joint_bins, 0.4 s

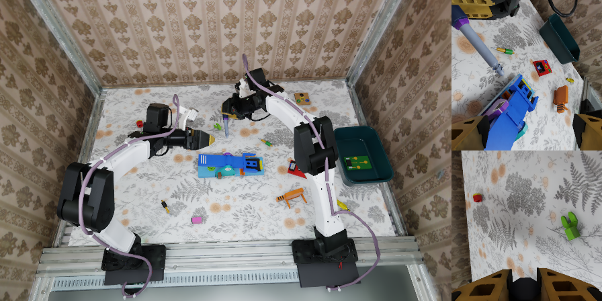R joints 19 133 111 -33 -39 35, 491 -5 121, 20 74 -64, 6 -66 -75, 21. L joints -20 95 58 -6 54 -13, 344 58 175, 18 -90 -40, -57 -43 70, 66. Camera -138 -9 939, 49 1 -87, -3 -100 -2

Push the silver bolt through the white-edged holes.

130 120 104 144 129 130 20 134 137 155 61 116 220 180
